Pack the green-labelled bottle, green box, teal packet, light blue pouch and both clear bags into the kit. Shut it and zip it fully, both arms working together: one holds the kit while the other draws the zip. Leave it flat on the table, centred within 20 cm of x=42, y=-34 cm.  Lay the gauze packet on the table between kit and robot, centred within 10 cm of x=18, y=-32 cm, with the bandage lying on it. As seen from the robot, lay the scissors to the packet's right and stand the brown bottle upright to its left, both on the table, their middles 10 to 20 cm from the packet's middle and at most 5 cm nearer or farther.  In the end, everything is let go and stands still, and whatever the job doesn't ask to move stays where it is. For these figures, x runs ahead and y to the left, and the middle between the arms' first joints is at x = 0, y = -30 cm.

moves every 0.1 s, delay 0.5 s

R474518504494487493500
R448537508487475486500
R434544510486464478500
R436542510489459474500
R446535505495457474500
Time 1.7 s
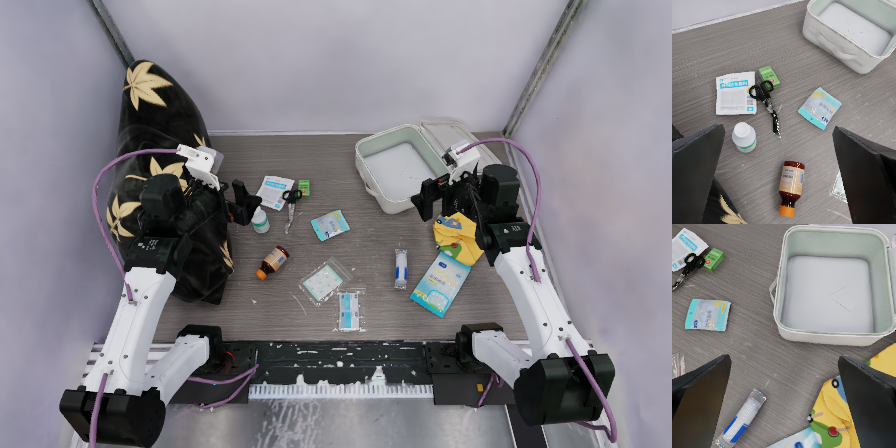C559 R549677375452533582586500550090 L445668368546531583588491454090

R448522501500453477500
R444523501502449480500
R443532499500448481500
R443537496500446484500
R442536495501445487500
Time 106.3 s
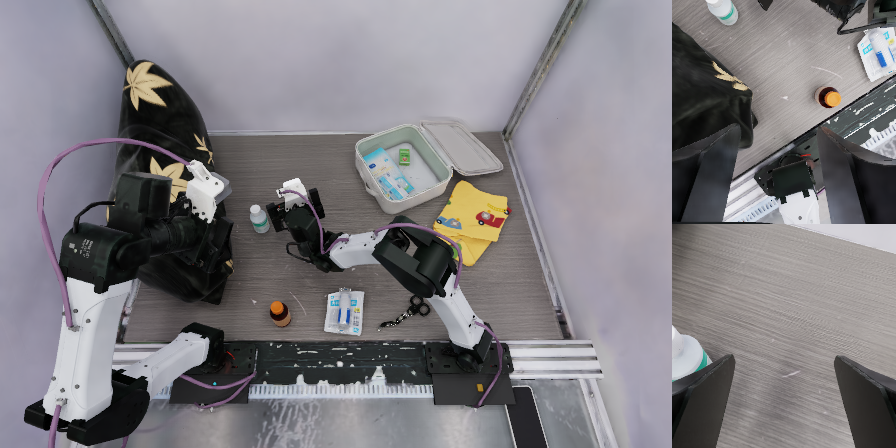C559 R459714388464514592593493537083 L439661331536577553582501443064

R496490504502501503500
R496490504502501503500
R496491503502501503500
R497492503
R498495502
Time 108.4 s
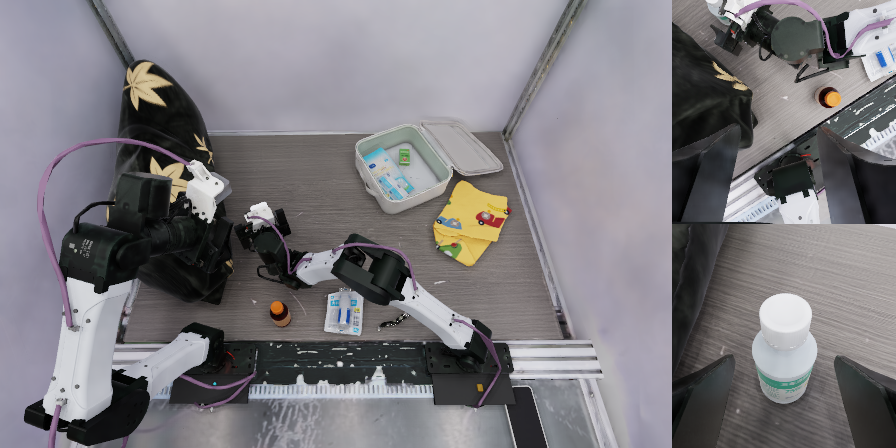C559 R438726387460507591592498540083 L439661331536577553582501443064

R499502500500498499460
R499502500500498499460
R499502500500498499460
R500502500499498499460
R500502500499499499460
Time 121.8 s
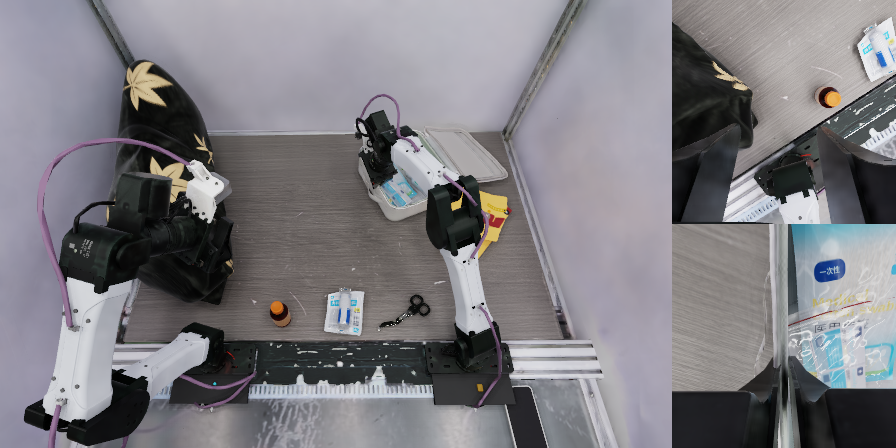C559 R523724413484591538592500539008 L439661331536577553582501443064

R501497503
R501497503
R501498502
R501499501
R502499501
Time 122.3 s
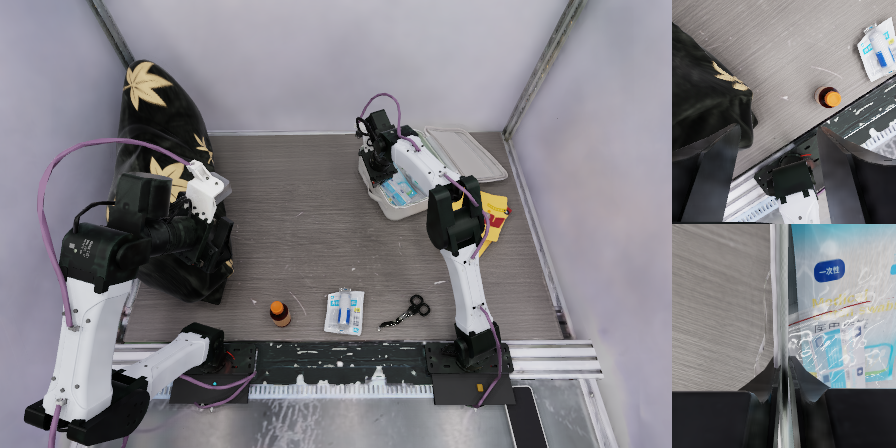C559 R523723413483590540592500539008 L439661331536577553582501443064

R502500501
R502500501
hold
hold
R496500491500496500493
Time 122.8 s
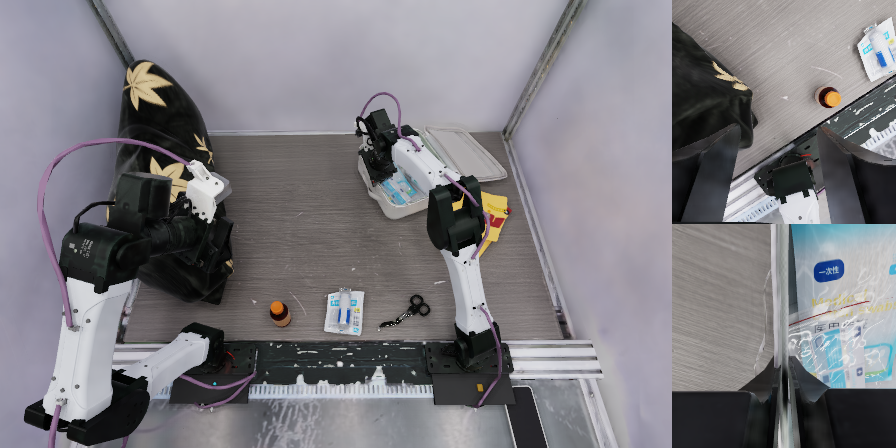C559 R523723414483590540592500540007 L439661331536577553582501443064

R491500481500493500493
R486500467500487500493
R478501457499483500493
R471502451499479501493
R467503451500478502493
R468506450499477503493
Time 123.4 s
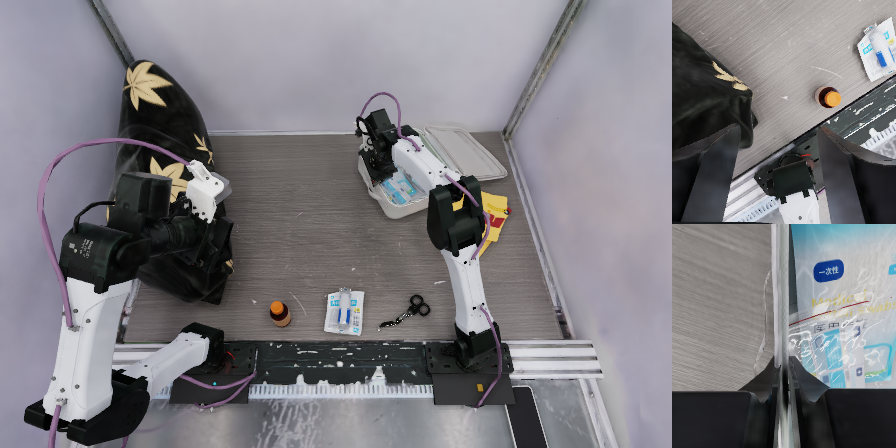C559 R524722413483590541591498541007 L439661331536577553582501443064

R470507451498477503493
R471507451498477503493
R471508451498477503493
R472508449498476503493
R472508449498476503493
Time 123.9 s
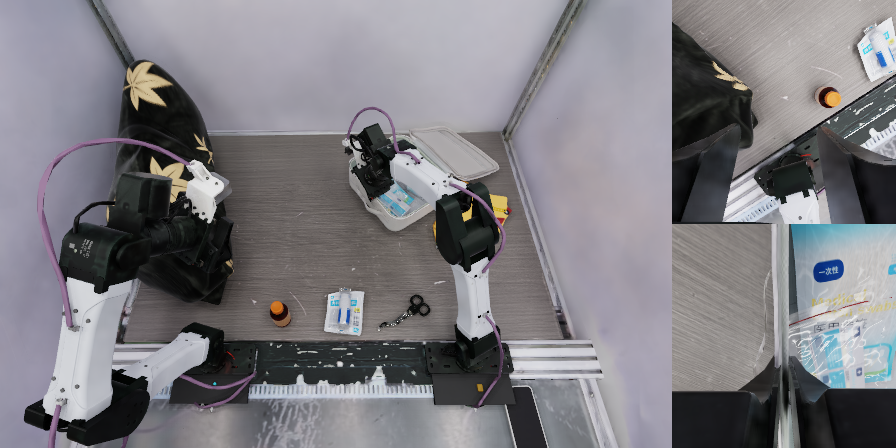C559 R518721395477590537581496559007 L439661331536577553582501443064

R473508449497476503493
R474509450497476502493
R475509450497476502493
R476510450496476502493
R478510450496476502493
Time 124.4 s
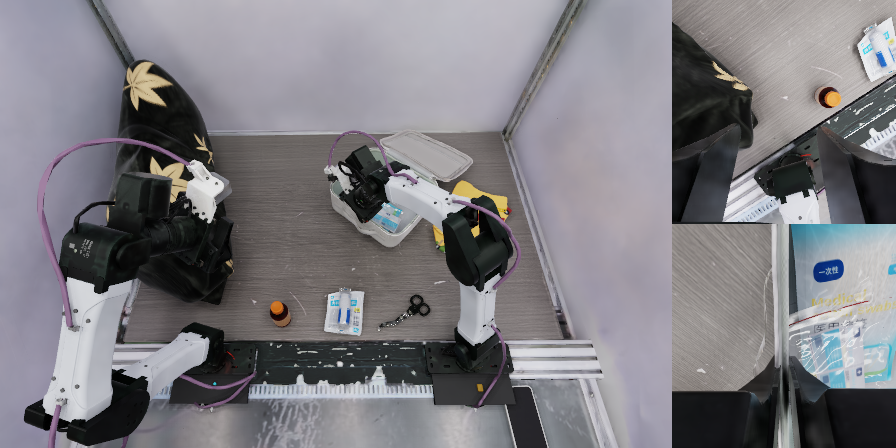C559 R510720376468590529560496580007 L439661331536577553582501443064

R478509451496476502493
R479510452496476502493
R480510453495476502493
R482510458495479502493
R485510463495482501493
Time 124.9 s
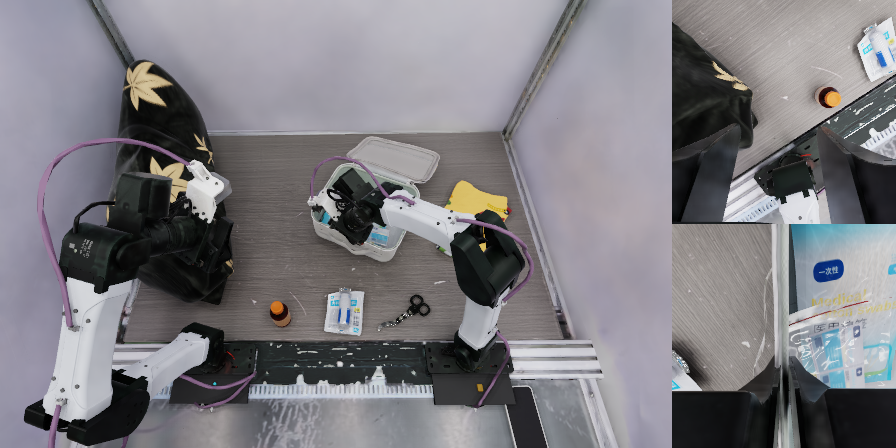C559 R504720360462590521539495592007 L439661331536577553582501443064

R490510473495487501493
R493510481495492501493
R496511486494495500493
R497511488494496500493
R497511488494497500493
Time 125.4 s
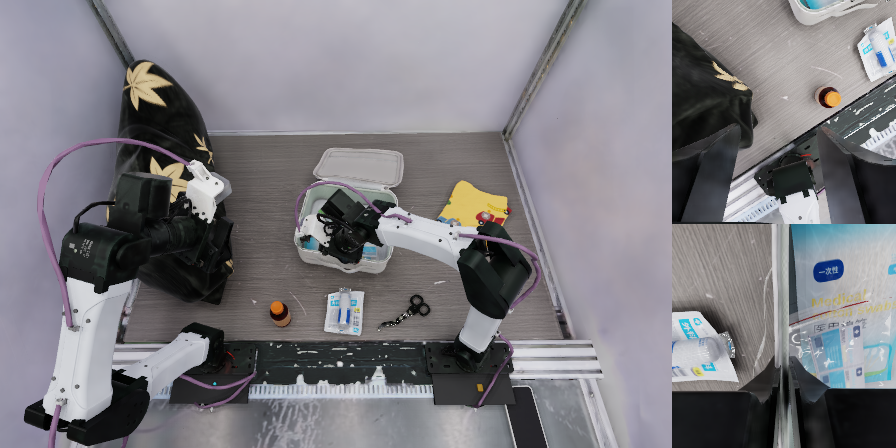C559 R499720347457590512515494599007 L439661331536577553582501443064

R497511488494497500493
R498511489494497500493
R498510491495498500493
R498508494497498499493
R499507497
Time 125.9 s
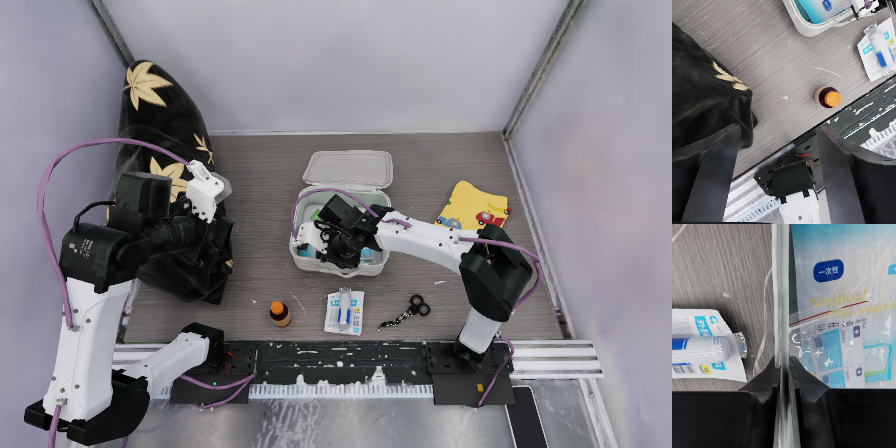C559 R498719345456589510510494599007 L439661331536577553582501443064

R499507499
R500506501
R500503502
hold
R500499502
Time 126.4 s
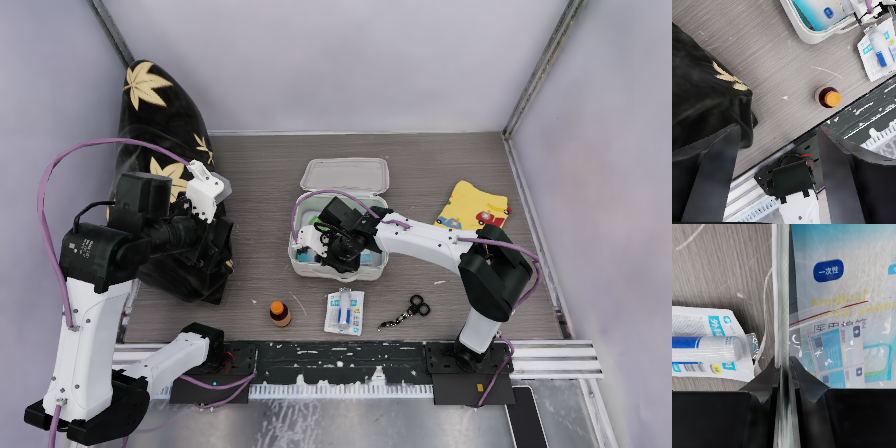C559 R497721342455589505508499600007 L439661331536577553582501443064

R500499502
R500499502
hold
hold
hold
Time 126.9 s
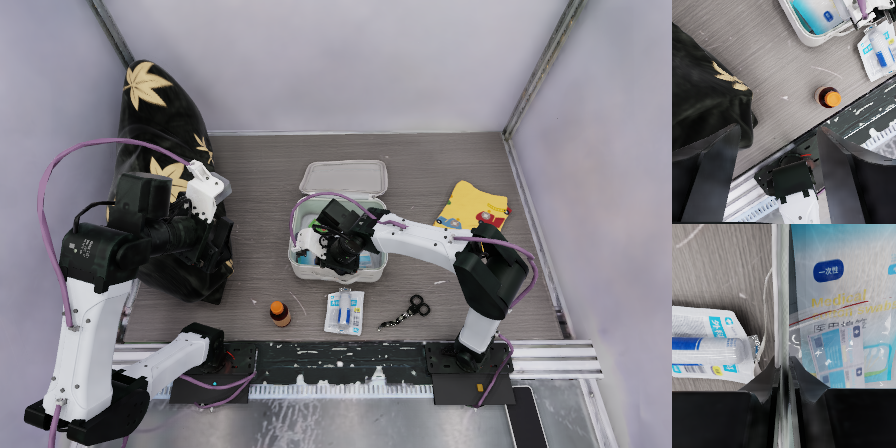C559 R497722342456590504507499600007 L439661331536577553582501443064

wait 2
R500499501500501500537
R500499501500501500537
R501500499499501500531
R503501495497500499500
R504501493496500499500
R504501493496500499500
R504501493496500499500
R504481493496501499500 L504518527490496503500
R504461495496501500500 L509536555480492506500
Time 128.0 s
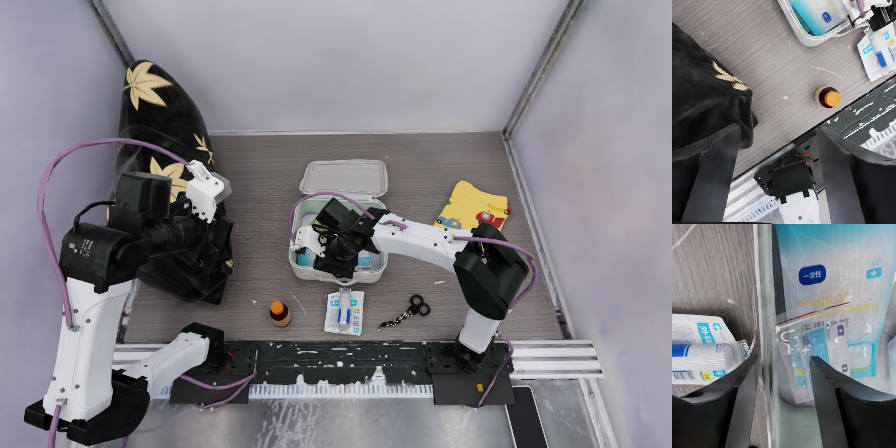C559 R496722344455589508508495600043 L439661331536577553582501443064

R511439509491510505500 L513550578477486507500
R521428520485519509500 L514557590480481508500
R533446528477528513540 L513550588490478506500
R538470528471532514540 L511540582499477505500
R536492520467532516532 L511535581503478505500
R529498519466531519507 L512536585504478505500
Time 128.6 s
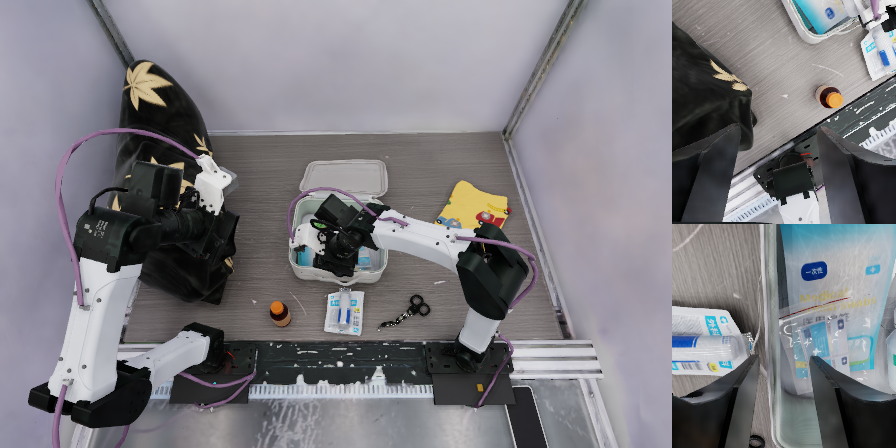C559 R495713344455589506508497600043 L441669341530586540584496446064

R522499523467531523500 L510527571504483503500
R519502527466531525500 L507517553504488502500
R518505531466530527500 L503502530505492501500
R519506534467530528500 L500492516505495500500
R520505536468528530500 L499491508504496500500
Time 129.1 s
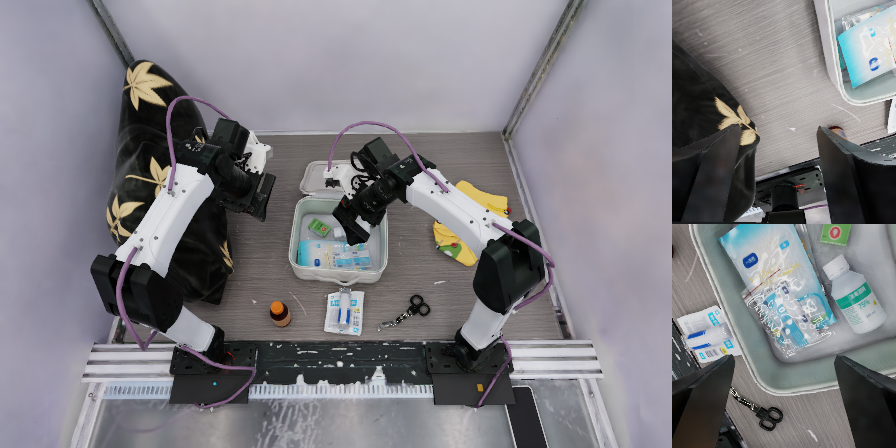C559 R510697362441580508546525585087 L447692371513595530594498467064

R520503537468527532500 L498492505503497500500
R522502540469526534500 L498493504503497500500
R523501542470525536500 L498493504503497500500
R529500548472522535500 L499493504503498500500
R533498555476519534500 L499494503
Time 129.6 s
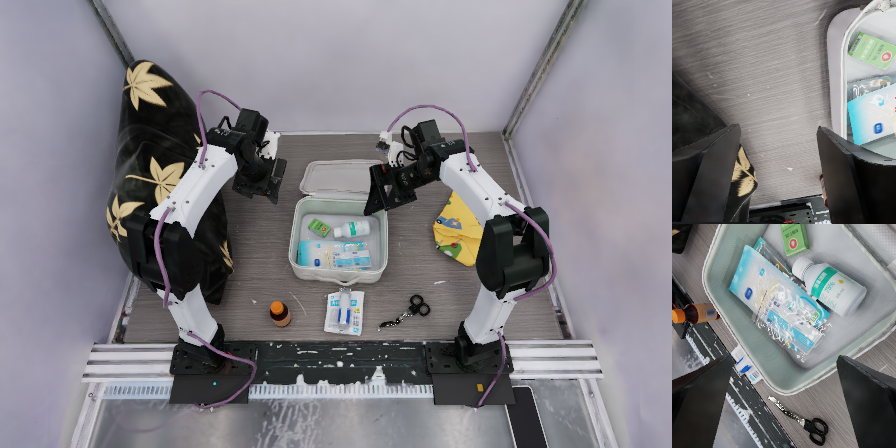C559 R522696377424564513562564545087 L449698384509594532597500475064

R528497547483511526500 L499495502
R520493538491505518500 L499497500
R508489520497500511500 L500498499
R498490506499498508500 L500498499
R496496498498497506500 L500498499
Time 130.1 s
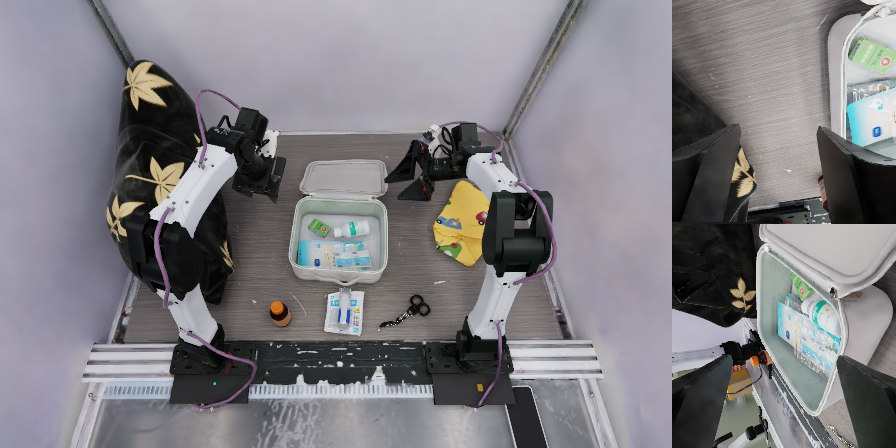C559 R535698396412539526540591499087 L449697385508594534597500477064

R496501497498498505500 L500498499
R497503497498498504500 L500498499
R497503497498498503500
R497504497498498503500
R498505497498499502500
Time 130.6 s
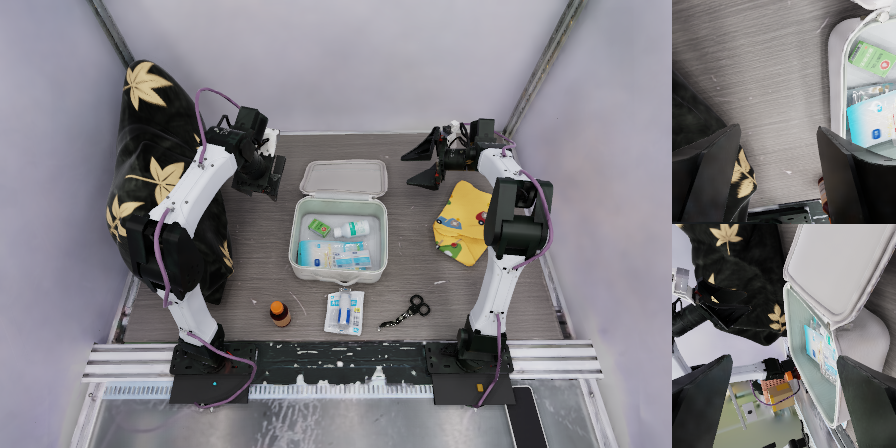C559 R542696406410530531528595490087 L449697385508594534597501477064

R498506498
R498505498
R499504499
R499503499
R499502500
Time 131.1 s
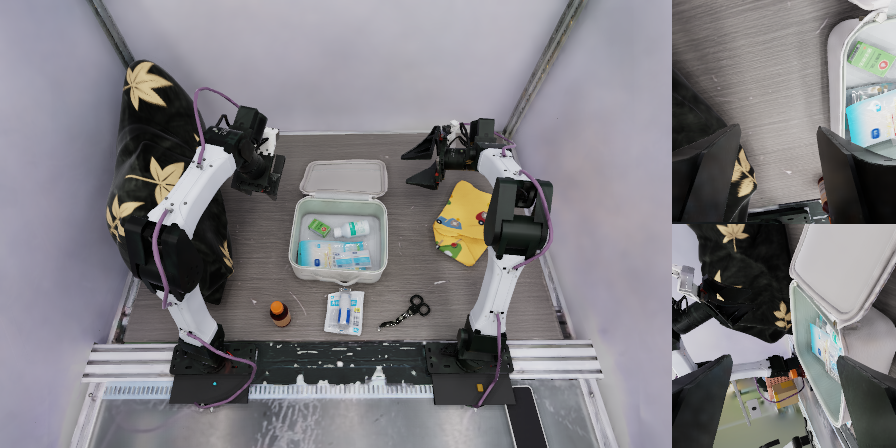C559 R541695406408527529525596490087 L449696385508593535597501477064

hold
hold
hold
hold
hold
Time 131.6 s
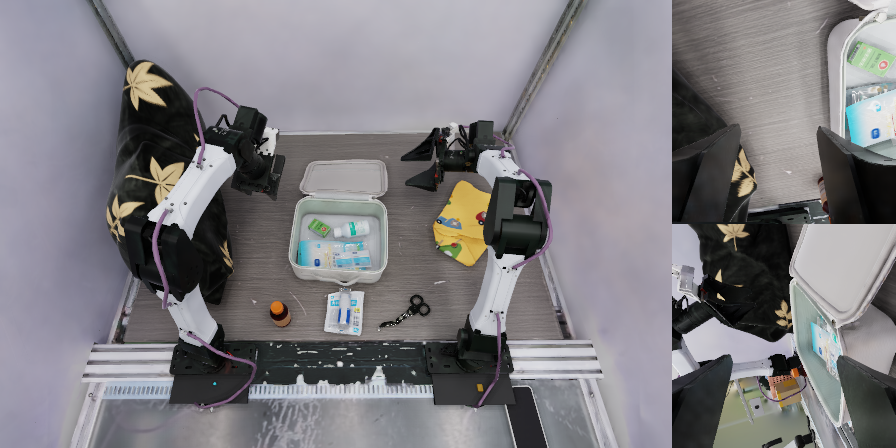C559 R541696406408527529525596489087 L449696385508593535597501477064

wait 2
R499520500
R497539501
R495555501
R494561503
R495552505
R497541507505500499500
R499525508506500498500
R500514507506500498500
R500505505505500498500
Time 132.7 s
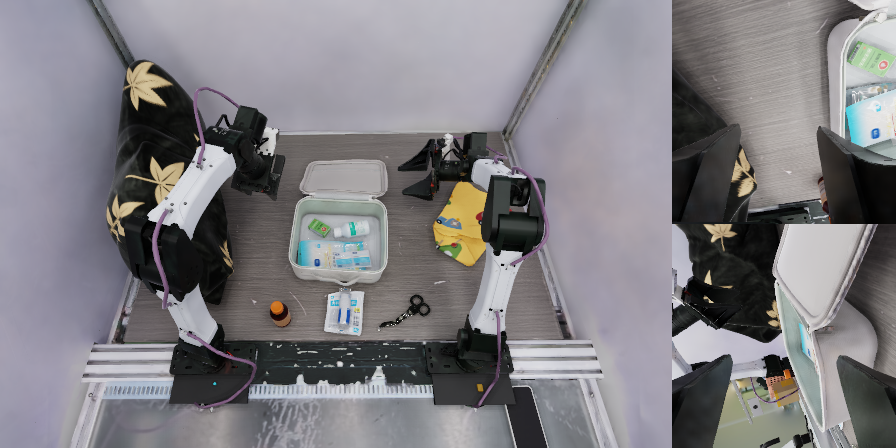C559 R540711404408527527524596485087 L449696385508593535597501477064

R500500504505500498500
R490500506504501499500
R480500508503501499500
R471500510
R467499513
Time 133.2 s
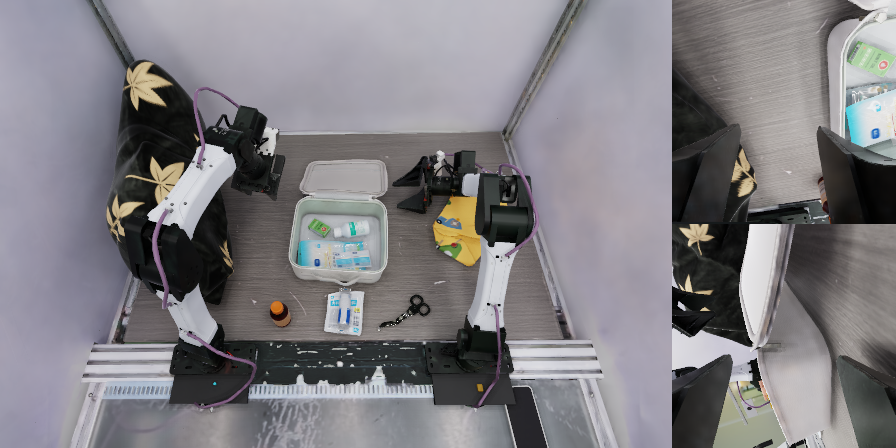C559 R539722405408527527524596486087 L449696385508593535597501477064

R468500516502502498500
R470501518501504498500
R475501518501504498500
R478498519502505498500
R489487524515502498500
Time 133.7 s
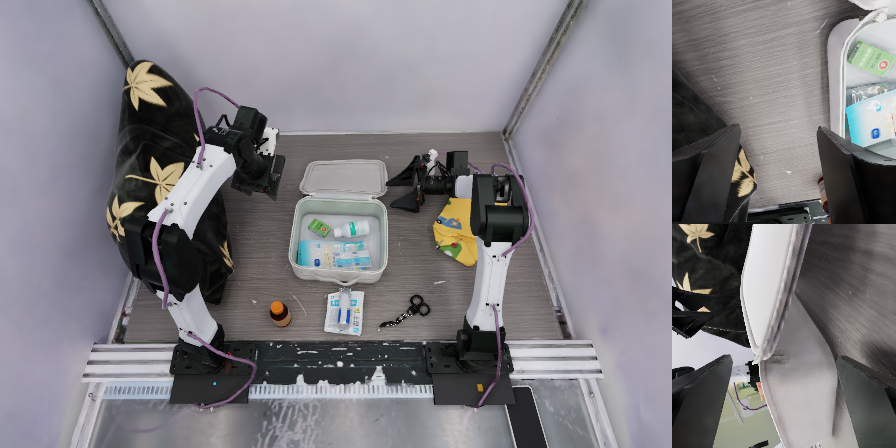C559 R531722405407525525523597489087 L449696385508593535597501477064

R497477529527499498500
R503466530539496498500
R505459527547494498500
R505453518551492498500
R506446511553492499500
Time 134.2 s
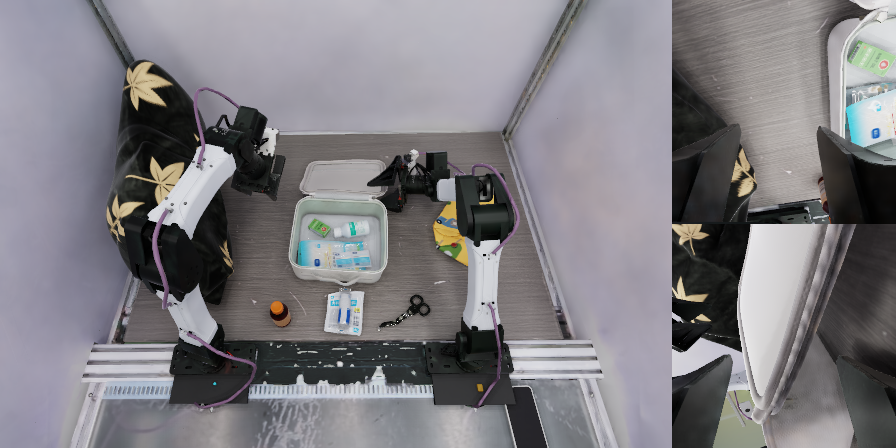C559 R520724407406526524524596488087 L449696385508593535597501477064

R505437505557493499500
R505428499560494499500
R505427491562494497500
R504430486562494495500
R503441480561495494500
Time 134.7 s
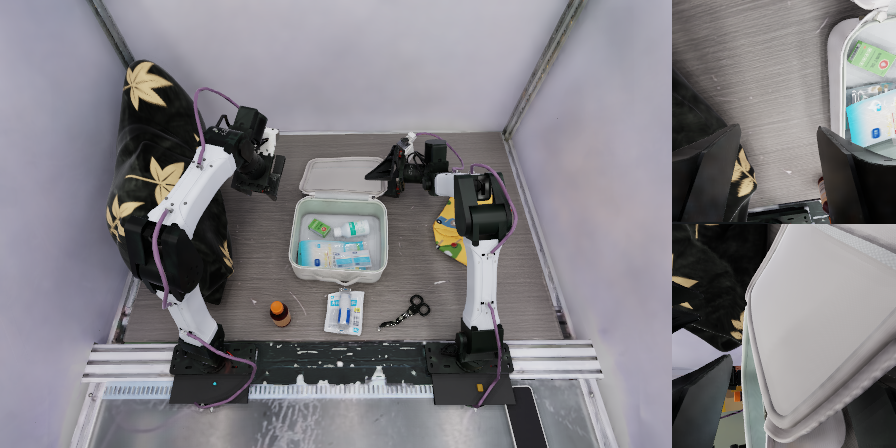C559 R519718412405518524524593527087 L449696385508593535597501477064

R502450475560496492500
R501460470558497492500
R499465468558498491500
R499471467558498491500
R499475467559499491500
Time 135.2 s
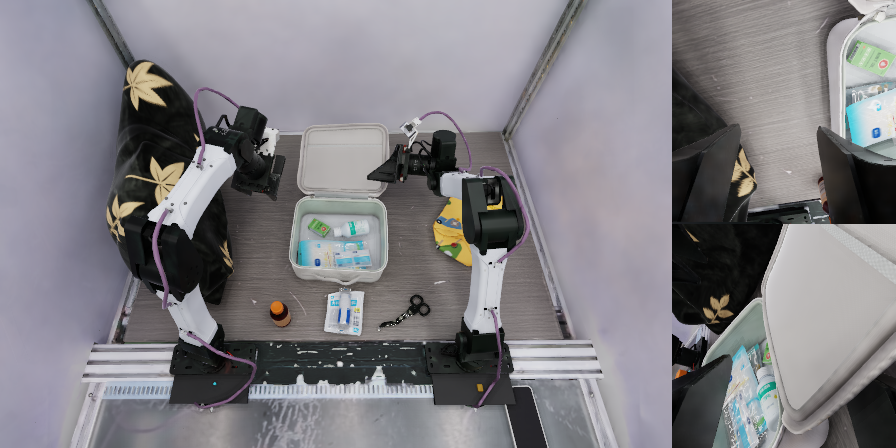C559 R520702407403507523522561576088 L449696385508593535597501477064

R500482468559501491500
R501488469558502491500
R502494472557503489500
R503496476557503487500
R505500480554503486500
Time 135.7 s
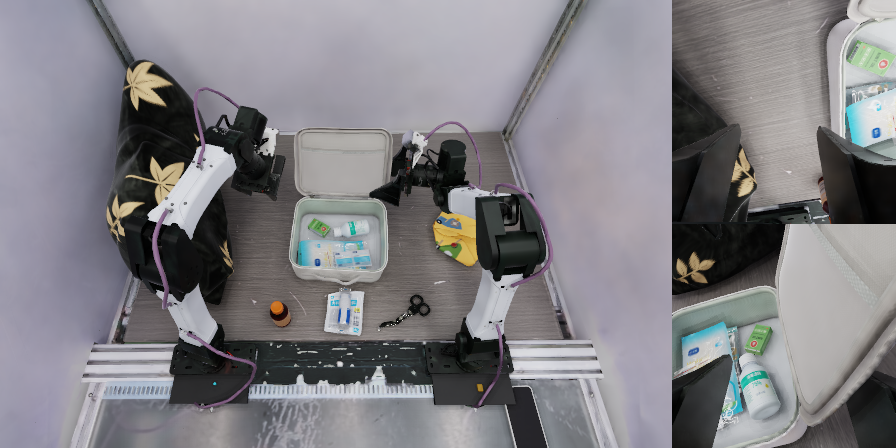C559 R520696391402504520520507598088 L449696385508593535597501477064

R506504483550503486500
R506509488540504487500
R506511492532504488500
R505504500522504491500
R505498505515505494500
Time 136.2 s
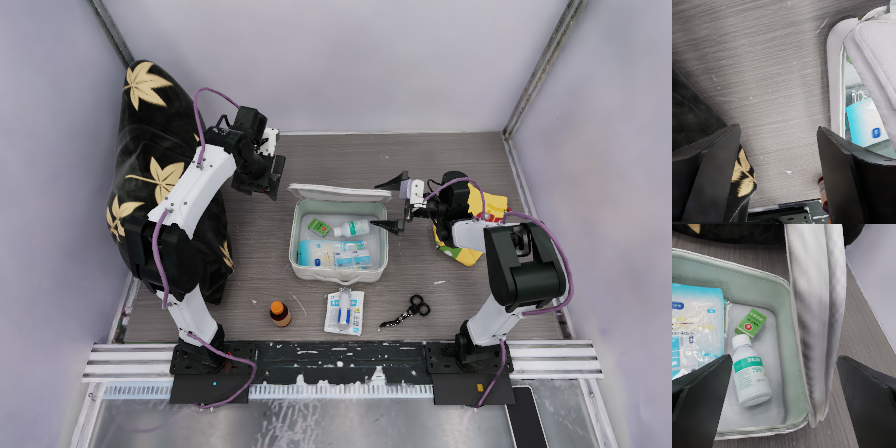C559 R519698375402504517513449585088 L449696385508593535597501477064

R516494507509505497500
R527493506506505498500
R537492504504505498500
R541492501503503499500
R538493496
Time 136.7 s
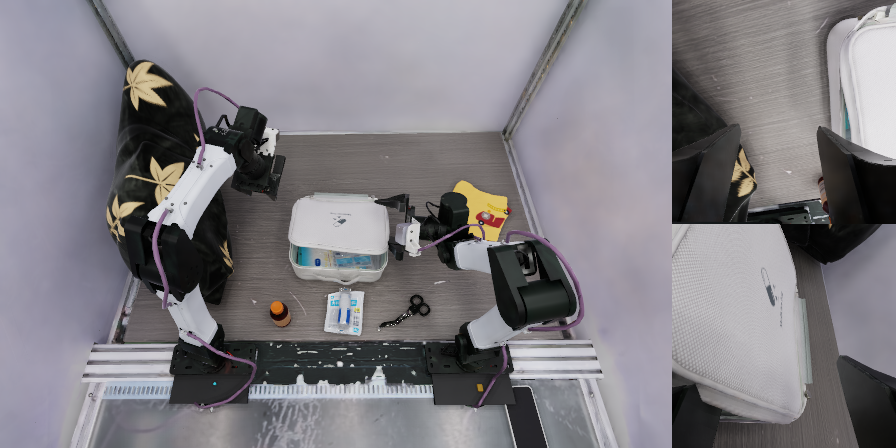C559 R520703370402509517504423563088 L449696385508593535597501477064

R536493494
R524492496
R512491496
R503494494
R500494496
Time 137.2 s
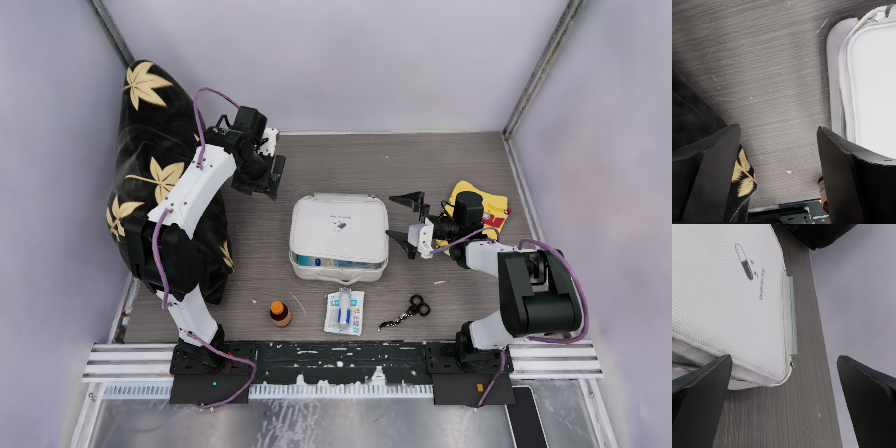C559 R532703371403510523506420560088 L449696385508593535597501477064

R501491499
R501491501
R502493502
R502497502
R502500501
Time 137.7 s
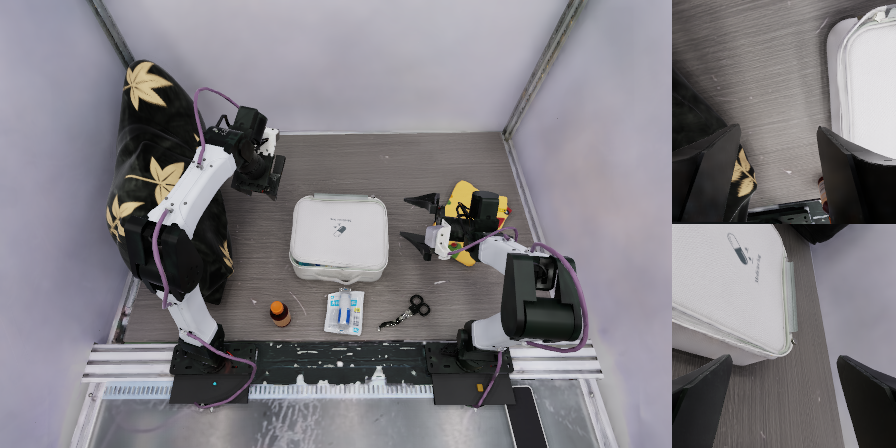C559 R538703370403510522506421561088 L449696385508593535597501477064

hold
hold
R490496501486503499482 L527515516494497498500
R479490500472506498482 L554530533488495495500
R475492501452512496487 L575540546486491493500
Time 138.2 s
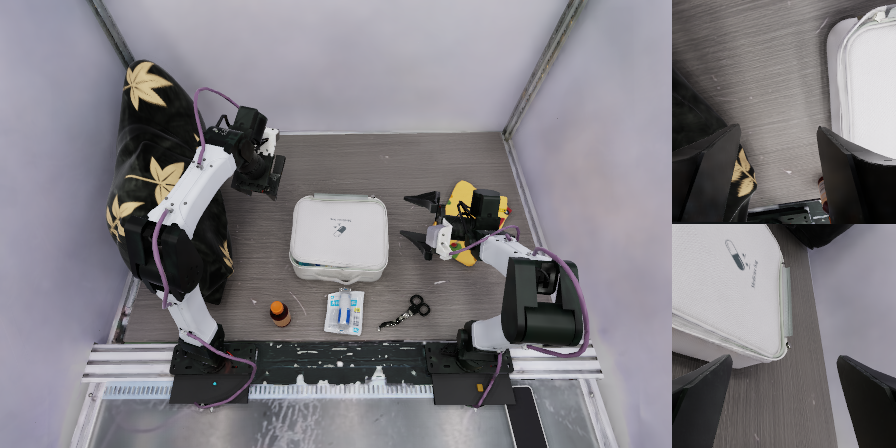C559 R537700370403510521505420559088 L449696385508593535597501477064

R475499501436517494500 L581543543486488490500
R483513501424525492500 L559527524490488492500
R487525498416530489500 L539507514495490493500
R489534495414535487500 L518491502498493495500
R490535493414538484500 L506485499499495497500
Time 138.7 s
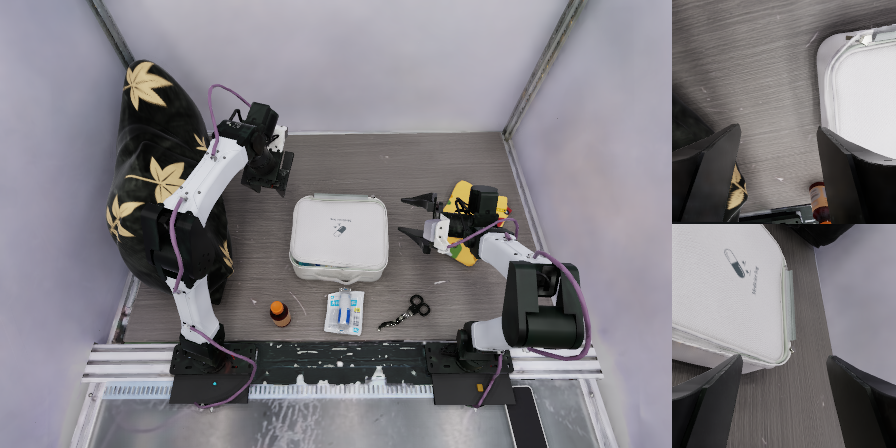C559 R532696370403513520505429570070 L461704395509595529598497478064

R491533491418543482500 L501488495499497498500
R491529490422546479500 L500490495
R491527489428551476500 L500492496
R491525490432555473500 L500492496
R492524491439560470500 L500492496
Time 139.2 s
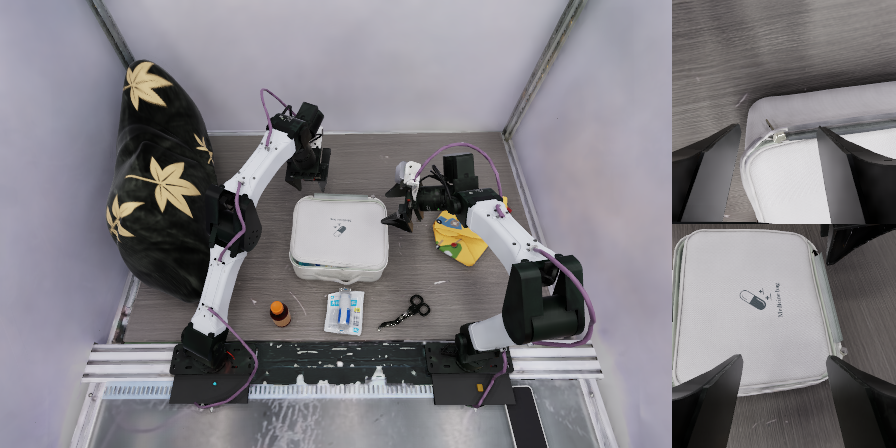C559 R524694371411540522525503597070 L478715403513597522598489486064

R493523492445564467500 L500492498
R493522492454569464500 L500492500
R493520493461572461500 L500492501
R494520495472575459500 L500493502
R495520497481577457500 L500494502
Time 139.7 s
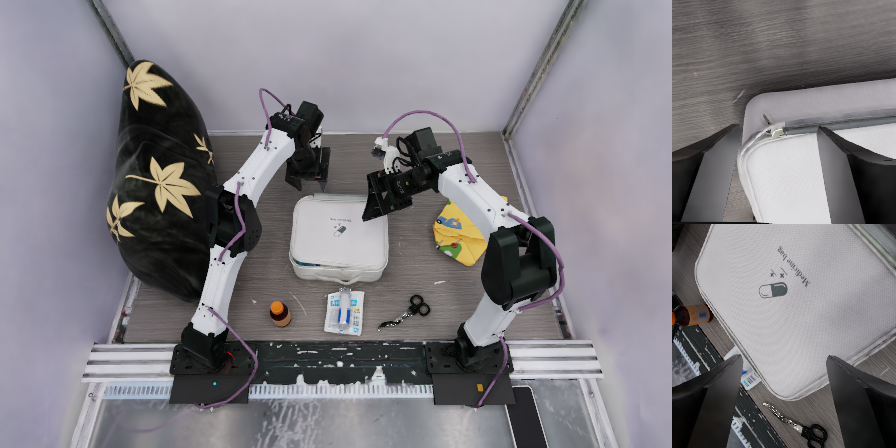C559 R516698371435575513572555542070 L478714402513597521599489488064

R492524499491571459500 L500494502
R489526500499565462500 L500494502
R498526502503546470500 L500494502
R509524503504530478500 L500495501
R518526505504518485500 L500496501
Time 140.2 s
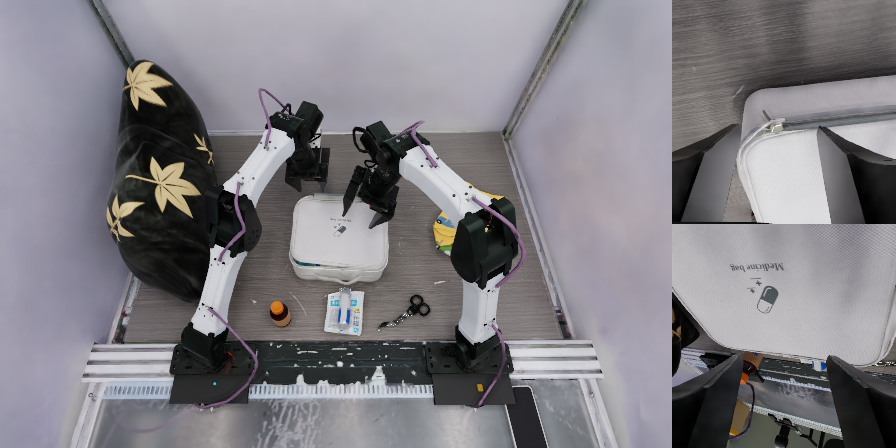C559 R507701369477597506587523457070 L478714402514597520599489488064

R518530507504511489500 L500497501
R516539506503506490500
R511540508504504493500
R508539511506503495500 L499502500
R507540511506502495500 L499502500
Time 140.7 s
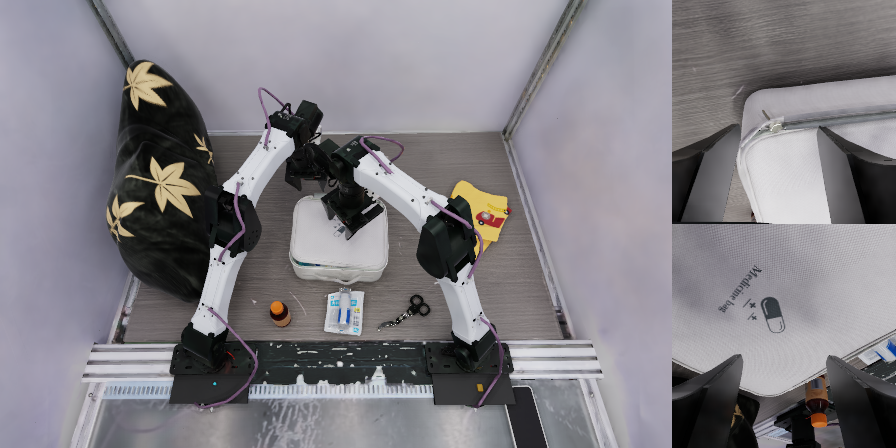C559 R499707368507599507559501419070 L479713402514597521599488488064

R508549510505502494500 L500502500
R508559510504502493500 L499502500
R508558510503502492500 L499502500
R508557511502502490500 L499502500
R509556512502502489500 L499502500
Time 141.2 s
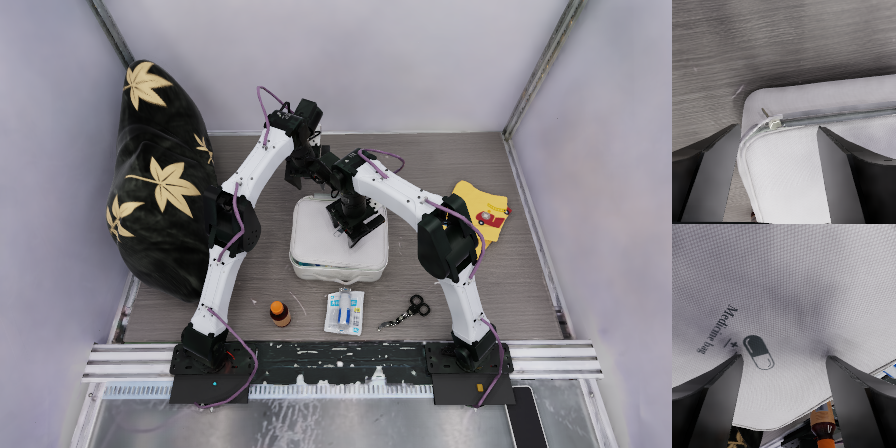C559 R502716367510599506556499417070 L479712402514597522599488488064

R509557511501502489500 L499502500
R509557511501502489500 L500502500
R509557512502502488500 L500502500
R509557511502502488500 L500502500
R509557511502502488500 L500502500
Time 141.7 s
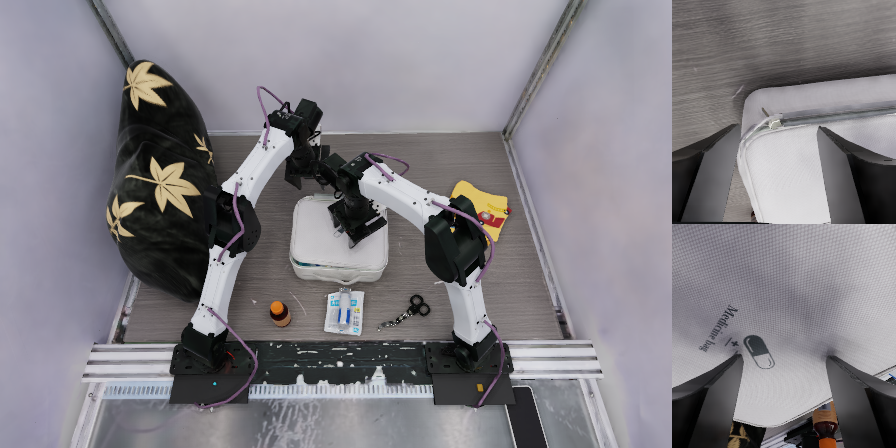C559 R502716367506600507555503417070 L479712402514597522599488488064

R509557512502502488500 L500502500
R509557511502502488500 L499502500
R509557511502502488500
R509557511502502488500
R509557511502502488500 L500502500
R509557511502502488500 L500502500
R509557511502502488500
R509557511502502488500
R509557511502502488500
R509557511502502488500
R509557511502502488500
R509557511502502488500
R509557511502502488500
R509557512502502488500
R509557511502502488500
R509557511502502488500
R509557511502502488500
R509557511502502488500 L501518497496500503495
R509557511502502488500 L501534494492501505495
R509557511502502488500 L502536494492501504491
R509557511502502488500 L502533494493501504491
R509557511502502488500 L502518495496501502491
R509557511502502488500 L503508496498501501491
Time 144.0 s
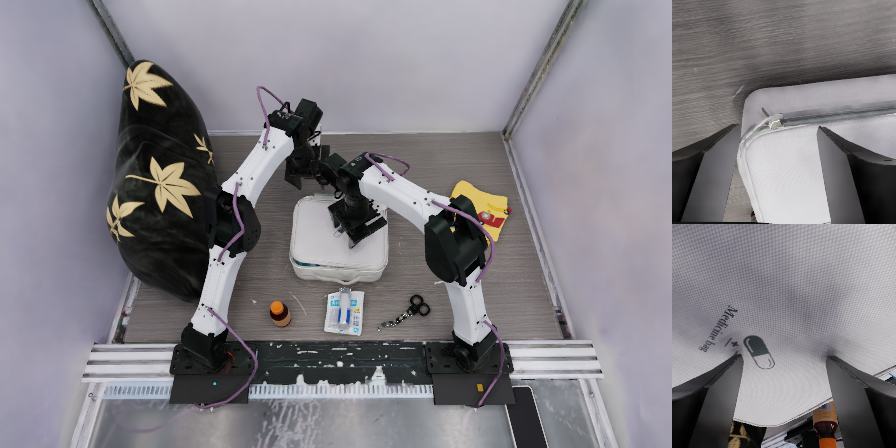C559 R502716367506600507555503417070 L479712402514597522599488488063

R509557511502502488500 L503506497499501501491
R509557511502502488500 L503506497499501501491
R509557512502502488500 L502506497499501501491
R509557511502502488500 L502506497499501501491
R509557511502502488500 L501506497499500501491
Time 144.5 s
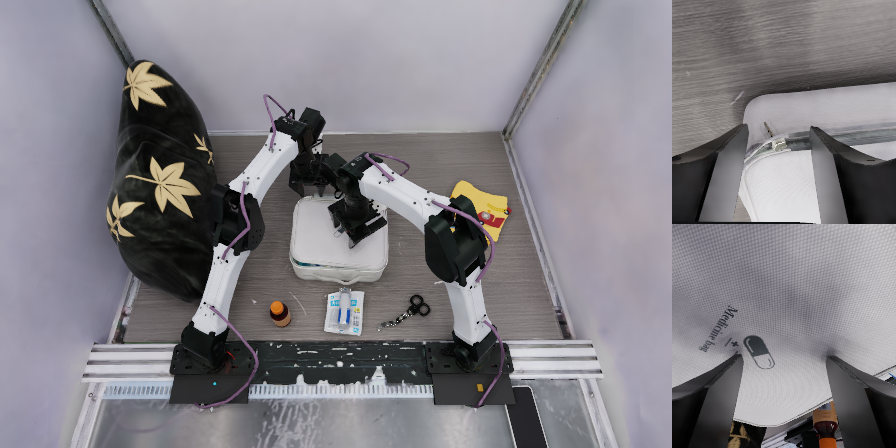C559 R502716367506600507555503417070 L478720401512598516599490489049

R509557511502502488500 L501504497499500501491
R509557511502502488500 L502502498499500500491
R509557511502502488500 L502500499500500500491
R509557511502502488500 L501500499500500500491
R509557511502502488500 L500500499500500500491
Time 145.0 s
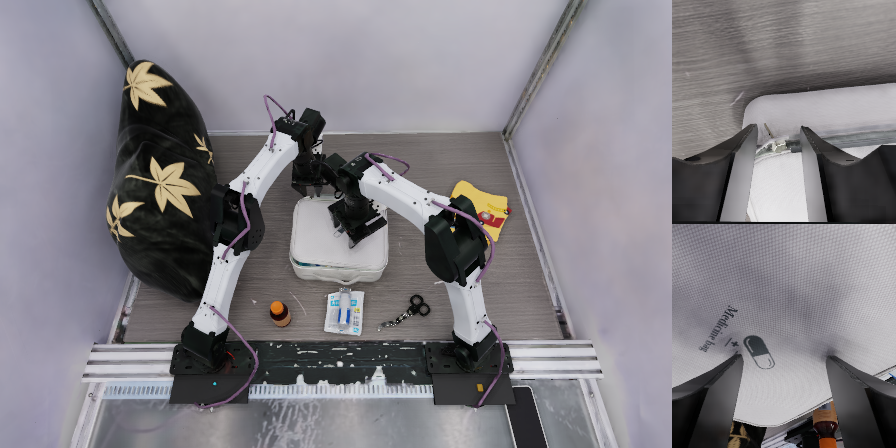C559 R502716367506600507555503417070 L478721401511598515599490489033

R509557511502502488500 L500500499499500500491
R509557511502502488500 L500500499499500500491
R509557511502502488500 L501499499499500500493
R509557512502502488500 L502499499499500499494
R509557511502502488500 L502499499499500499495
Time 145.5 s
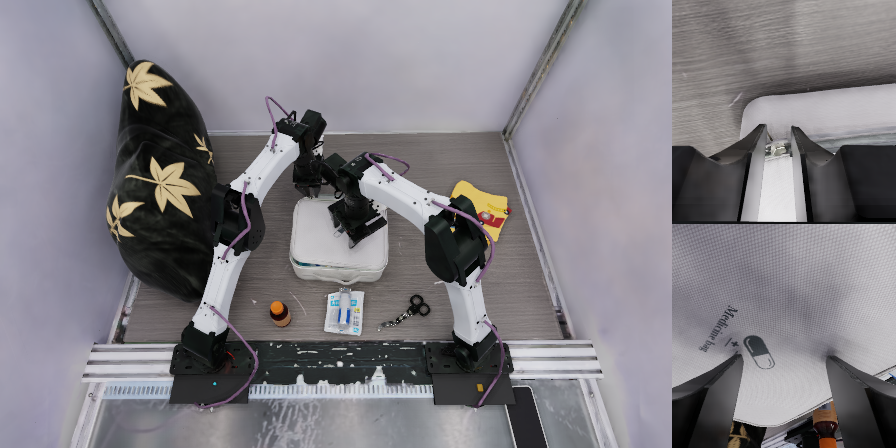C559 R502716367506600507555503417070 L478722401511598515599491488018

R509557511502502488500 L502499499500500499495
R509557511502502488500 L502499499500500499495
R509557511502502488500 L496499499498492498506
R509557511502502488500 L491499500496485497500
R509557511502502488500 L486499499493477496500
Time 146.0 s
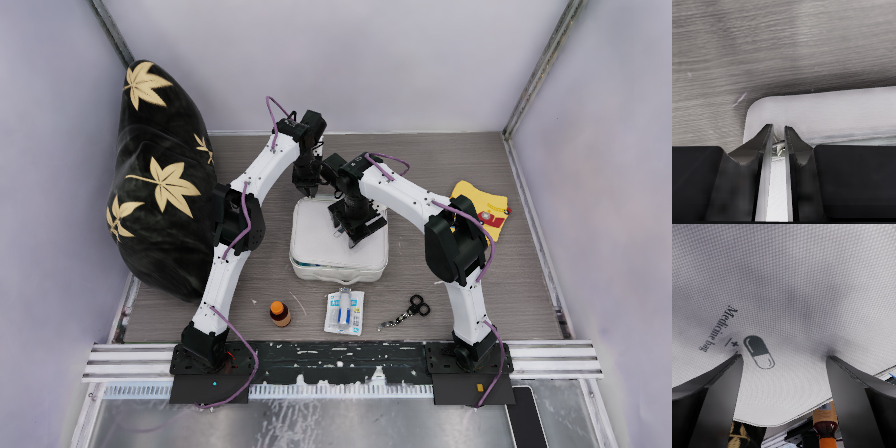C559 R502716367506600507555503417070 L478722401509598515599492489011

R509557511502502488500 L483500498491472496500
R509557511502502488500 L480500496490470497500
R509557511502502488500 L479500494489469498500
R509557511502502488500 L481500493489468499500
R509557511502502488500 L482500491489468500500
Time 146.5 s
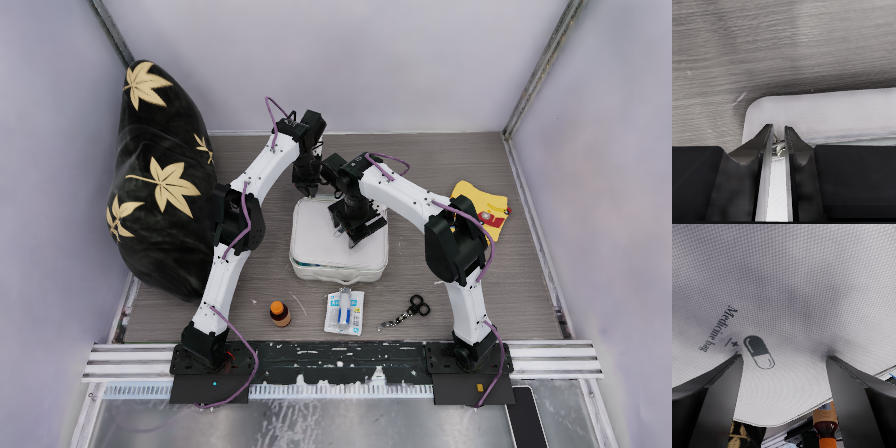C559 R502716367506600507555503417070 L478722401510598515599491495011

R509557511502502488500 L482500490488468501500
R509557511502502488500 L482500488487468502500
R509557511502502488500 L483500486487468503500
R509557511502502488500 L483500486487469504500
R509557511502502488500 L484500485489468503500
